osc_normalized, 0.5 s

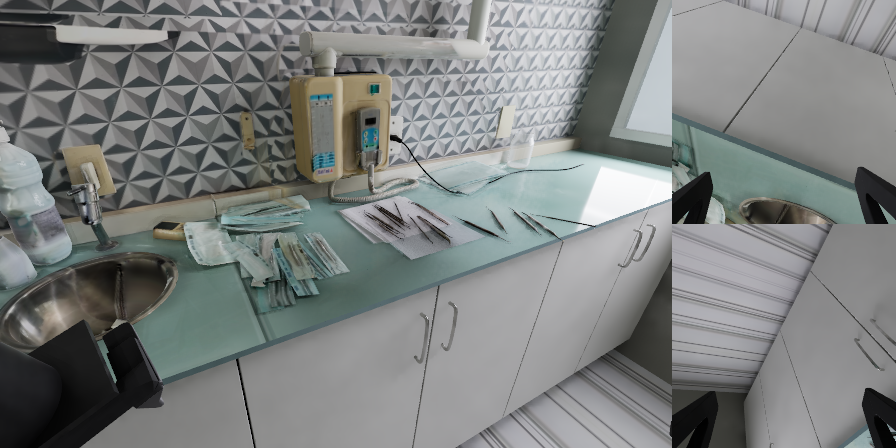R 292 -256 113, 33 1 -94, 61 76 23, 89. L 306 251 125, 36 -5 -93, -62 73 -28, 89. Base. Camera 150 59 394, 89 1 -45, 0 -100 -1

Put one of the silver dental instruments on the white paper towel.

[0.000, 0.000, 0.000, 0.000, 0.000, 0.000, -0.98, 0.000, 0.000, 0.000, 0.000, 0.000, 0.000, -0.99, 0.116, -0.106, 0.045]
